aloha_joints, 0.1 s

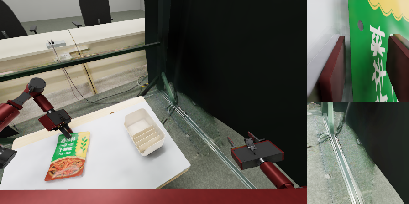R joints 75 -65 -80 -126 18 44 -9, 427 -428 83, 93 -1 -37, 12 -94 32, 92. L joints -129 -61 118 -63 -80 113 54, 480 450 28, -47 -55 -70, -78 -12 62, 26. Torso joints 425. Base. Camera 93 -2 669, 71 0 -71, 0 -100 0
[-2.244, -1.071, 2.064, -1.092, -1.398, 1.971, 0.939, 0.28, 1.310, -1.134, -1.402, -2.204, 0.307, 0.772, -0.156, 1.00, 0.425, 0.000, 0.000, 0.000]

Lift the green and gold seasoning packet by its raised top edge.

[-2.240, -1.069, 2.063, -1.096, -1.402, 1.971, 0.922, 0.00, 1.310, -1.134, -1.402, -2.204, 0.307, 0.772, -0.156, 1.00, 0.425, 0.000, 0.000, 0.001]
